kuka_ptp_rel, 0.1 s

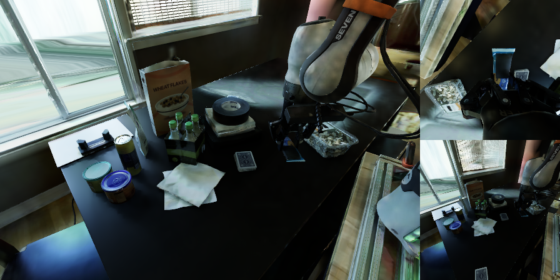R joints -3 0 -9 -168 -2 166 40, 324 -65 120, -1 0 -100, 76 65 -1, 45. Camera 186 483 536, 51 -62 -60, -78 -62 -3

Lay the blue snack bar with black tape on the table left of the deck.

PTP_REL {A1 1.24, A2 0.56, A3 1.17, A4 0.83, A5 -0.27, A6 -0.38, A7 3.23}
GRIP(5.0)
